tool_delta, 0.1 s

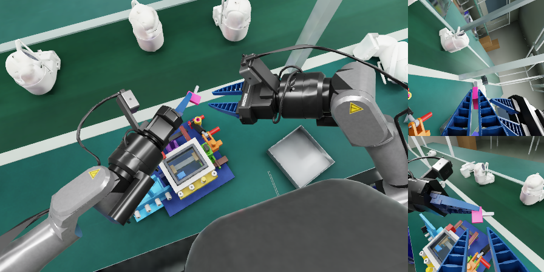R 27 569 290, -87 46 20, 27 9 96, 28. L -38 585 300, 49 19 85, 38 -92 -1, 8. Camera 878, 0 94 33, 100 0 0

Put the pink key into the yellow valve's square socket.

R499501496500500500499 L500500500500500500492
